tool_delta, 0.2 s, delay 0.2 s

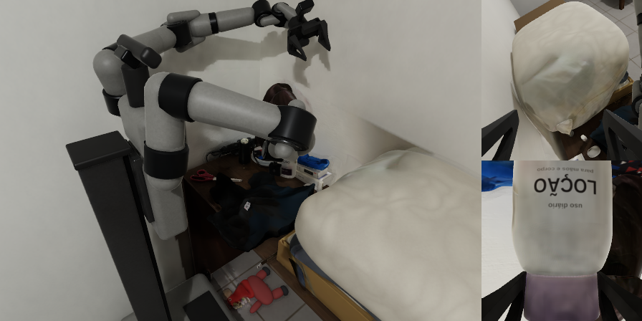R 171 552 920, 43 41 80, -89 6 44, 59. L 224 214 882, 37 48 -80, -92 31 -24, 75. Camera 763, 0 56 83, 100 0 0

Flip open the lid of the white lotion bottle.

R506519547501506502460 L506488486507497501502
